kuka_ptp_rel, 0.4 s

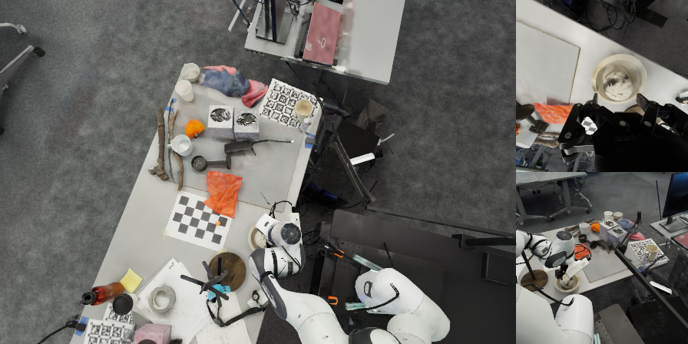R joints 60 40 -68 -139 81 142 -89, 488 -112 93, 22 3 -97, -33 94 -5, 87. Camera 503 -60 1437, 6 -23 -97, -97 -23 0

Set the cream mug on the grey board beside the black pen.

PTP_REL {A1 -0.15, A2 -0.64, A3 0.12, A4 -0.14, A5 -0.16, A6 0.36, A7 0.03}
GRIP(87.0)
